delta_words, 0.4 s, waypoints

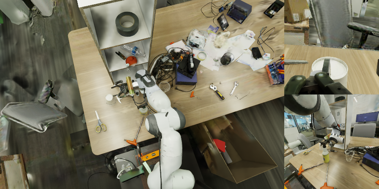R -211 1283 388, -95 19 -24, -26 -11 96, 59. Camera 1427, 2 96 27, 100 -2 0

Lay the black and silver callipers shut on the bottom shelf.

R right 22 up 4 near 12 tipaway 25 ccw 16 tipright 5 close 4
